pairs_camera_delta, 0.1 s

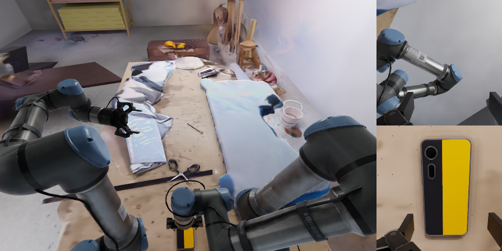R -14 446 769, 2 70 71, 100 -5 2, 87. L -201 -15 740, 97 15 -17, 13 -98 -11, 87. Camera 936, -2 -70 -71

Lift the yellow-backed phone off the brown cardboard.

R: position x=-1 y=+0 z=+1 rotation rx=-0.1 ry=+0.0 rz=+0.0 grip=+1 | L: position x=+0 y=+0 z=+0 rotation rx=+0.0 ry=+0.1 rz=+0.1 grip=+1
